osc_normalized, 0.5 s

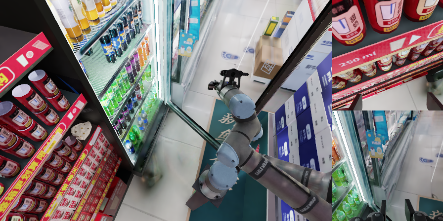R 247 -621 1308, 53 -67 -52, -80 -60 -3, 29. L 368 364 1355, 48 1 -88, 1 -100 0, 88. Camera 76 3 1936, 35 -44 -83, -78 -63 0

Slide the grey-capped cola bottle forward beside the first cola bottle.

[0.745, 0.416, 0.023, -0.083, -0.125, 0.726, -0.76, 0.000, 0.000, 0.000, 0.000, 0.000, 0.000, -1.00]
